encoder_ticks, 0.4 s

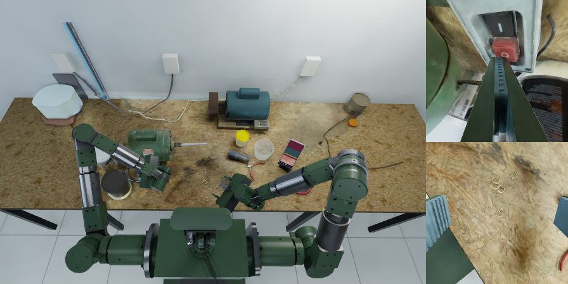R joints 64 95 -26 -132 73 32 94, 277 -74 166, 49 39 -78, 79 -57 22, 86. L joints -30 80 34 -129 -93 92 -21, 386 329 65, 29 61 -74, -95 8 -30, 0. Camera -105 -18 1169, 52 -2 -85, 1 -100 2
2778,3124,1750,544,2879,2415,3117,86,1708,2962,2440,577,990,3097,1813,0

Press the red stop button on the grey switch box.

2778,3124,1750,544,2879,2415,3117,86,1715,2963,2445,579,998,3094,1811,0
